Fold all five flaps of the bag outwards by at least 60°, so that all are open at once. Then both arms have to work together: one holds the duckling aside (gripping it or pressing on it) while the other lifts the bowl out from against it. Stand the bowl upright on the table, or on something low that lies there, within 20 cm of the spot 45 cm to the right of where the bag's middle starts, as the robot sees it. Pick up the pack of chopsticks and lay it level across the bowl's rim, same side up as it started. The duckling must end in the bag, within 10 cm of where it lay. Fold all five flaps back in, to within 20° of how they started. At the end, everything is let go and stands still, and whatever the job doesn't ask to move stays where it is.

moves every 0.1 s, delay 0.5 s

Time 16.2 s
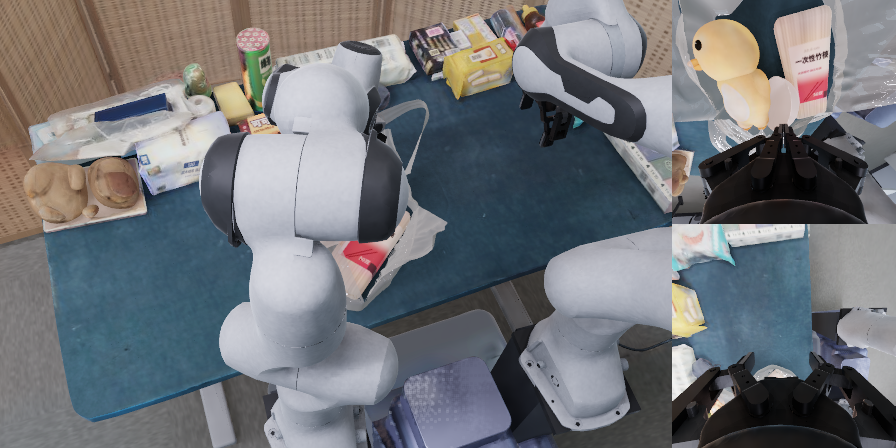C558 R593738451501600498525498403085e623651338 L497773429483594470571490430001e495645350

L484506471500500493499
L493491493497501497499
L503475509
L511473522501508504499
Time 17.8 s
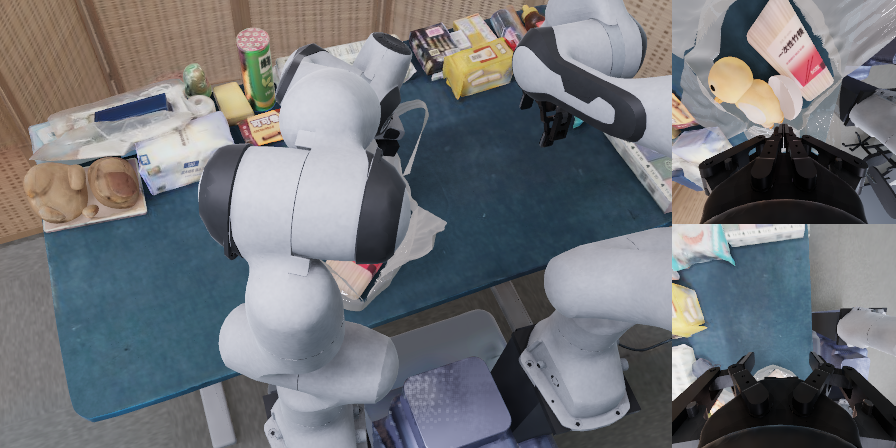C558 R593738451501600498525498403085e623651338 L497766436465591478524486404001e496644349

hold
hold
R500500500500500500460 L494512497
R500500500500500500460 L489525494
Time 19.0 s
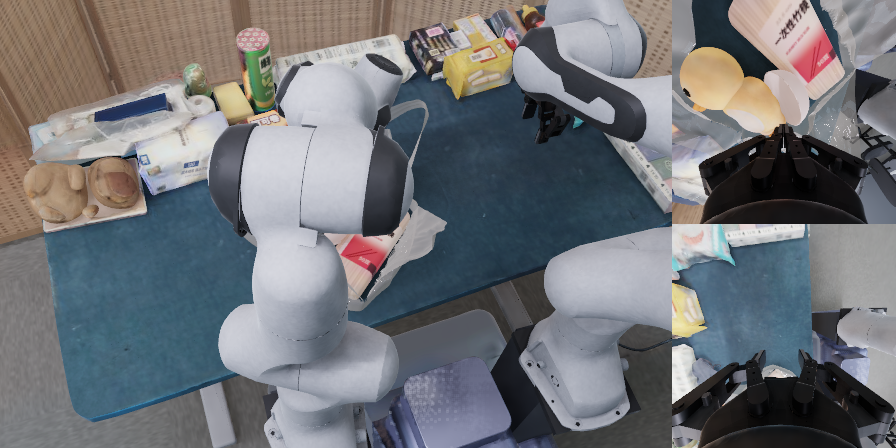C558 R593738451501600498525498403047e623651338 L491779434463590475522483404001e497646358

R453507518497481500500 L486487499506500489499
R443508523496475501500 L489486497507500485499
R435509525495472501500 L489489496508500483499
R434509526494471500500 L487491497508500484499
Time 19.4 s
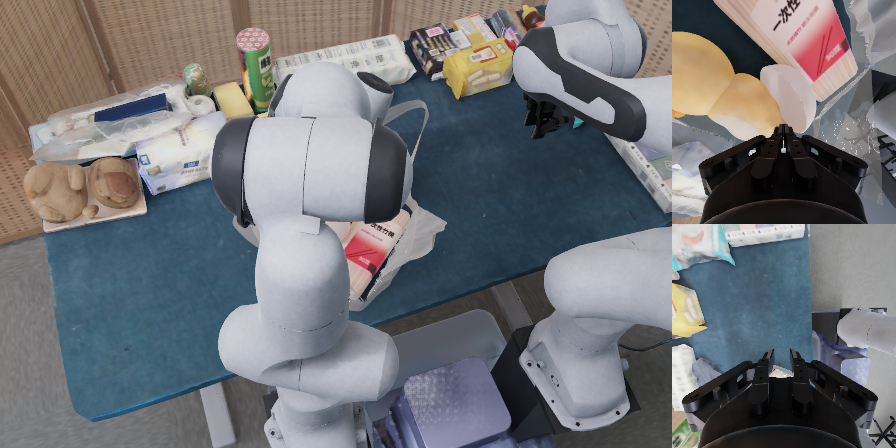C558 R593738451501600498526498404026e623651340 L488786432464590476522483404001e497647360

R432509523494470500500 L487493497508499484499
R430509518494469500500 L486495497508500484499
R433509505491469503500 L486497496508500484499
R435510497487469504500 L486497496508500484499
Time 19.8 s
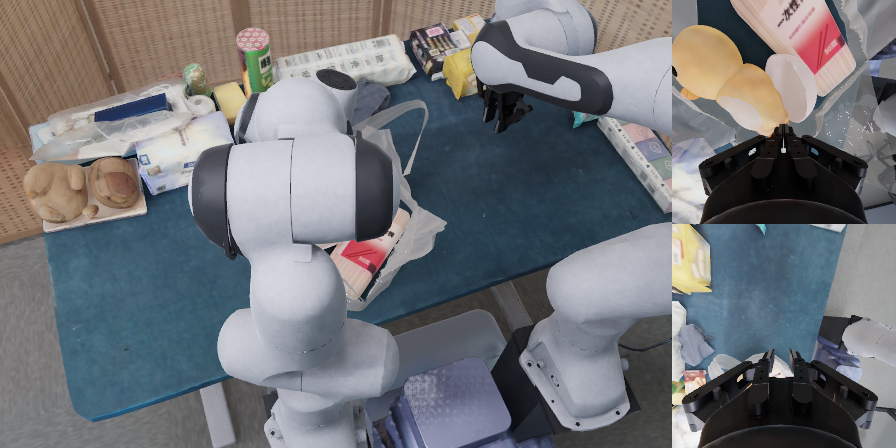C558 R573741458502600494556494417026e620646356 L483782432480597485520489403001e493645351

R437511487484470504500 L494486499505500490499
R436511483484470504500 L501475501501500497499
R445516478485473504500 L506475507502501496499
R455520480487476503500 L501484510506501491499
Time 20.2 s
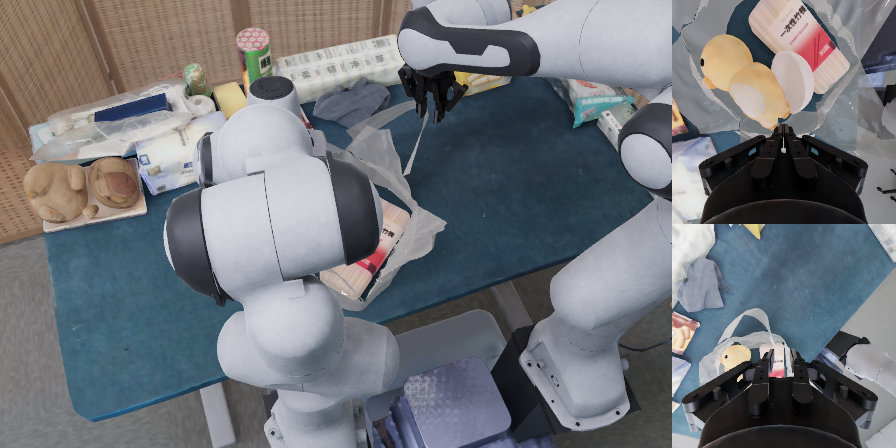C558 R544746465506599487587489452026e607645380 L477779431502600497519496402001e488644341

R473533480493487502500 L499495516512503483499
R482543477498497500500 L502496521515504479499
R493539480 L502497520513503481499
R496529485 L500499516509502487499
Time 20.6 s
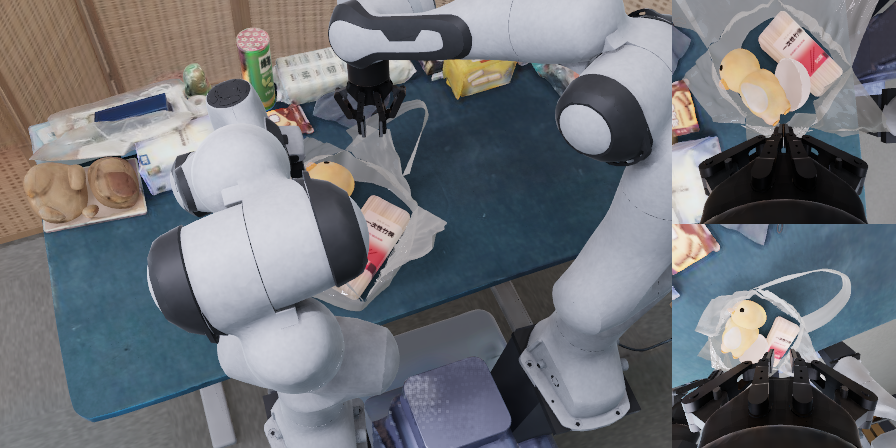C558 R518751458510595469599489499026e593651397 L475772431515599504519501402001e485644333

R497511496 L502500509504501494499
R500503499 L501500503
hold
hold
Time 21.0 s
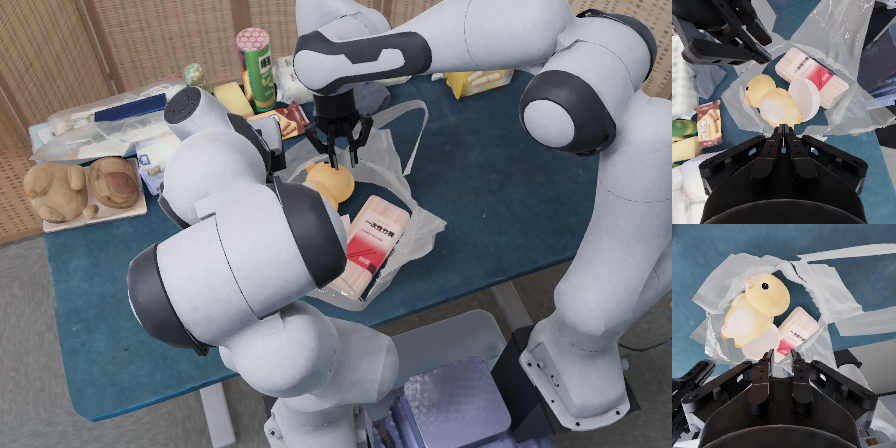C558 R507766448514592463598491516026e584657405 L475768438537591519517514402001e480645332

hold
hold
R501510495 L506509502
R502520490 L511518505
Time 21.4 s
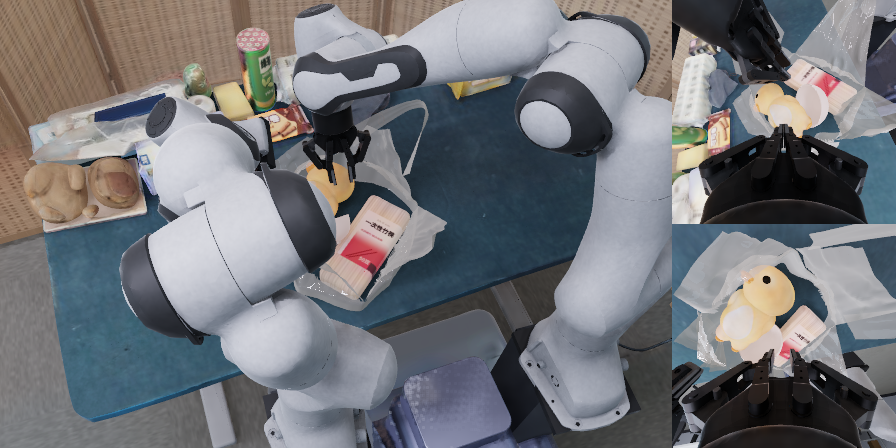C558 R507771446514592463598492516026e583658405 L475767441545586524517518403001e478645335

R503529486 L517526510
R502530485 L518527512
R503526488 L516523512
R502524490 L514521510
R502521492 L508516507
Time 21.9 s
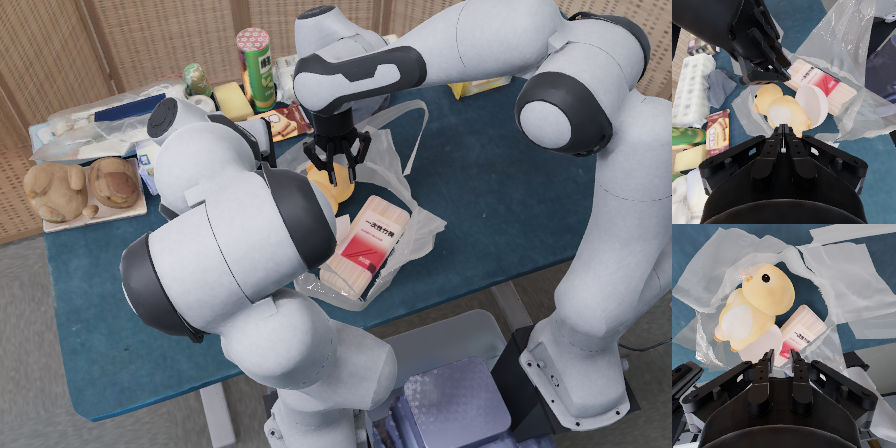C558 R507773445514592462598491516026e583658405 L476769441545586524517518403001e478645337

R501518493 L503512504
R501514494 L499509502
R501512495 L500509501
R501511496 L500507501
